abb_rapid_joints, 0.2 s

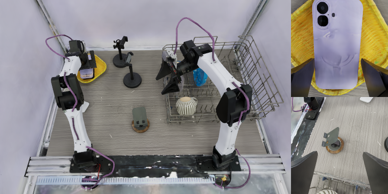R joints 20 112 107 -76 -71 -70, 308 -32 245, -28 91 -31, 96 24 -16, 86. L joints 10 134 112 -30 0 0, 565 400 54, 59 10 -80, 17 -98 0, 86. Camera -173 32 968, 50 1 -87, -1 -100 -1
T_ROB_R: MoveAbsJ [20.0,112.4,107.2,-75.7,-71.0,-70.4], vmax, fine, tool0;
T_ROB_R: g_MoveTo 86.2;
T_ROB_L: MoveAbsJ [9.6,134.3,111.9,-30.3,-0.1,-0.5], vmax, fine, tool0;
T_ROB_L: g_MoveTo 86.1;

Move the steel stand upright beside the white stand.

T_ROB_R: g_MoveTo 87.0;
T_ROB_L: MoveAbsJ [9.8,134.1,111.9,-31.5,0.4,-0.1], vmax, fine, tool0;
T_ROB_L: g_MoveTo 87.0;
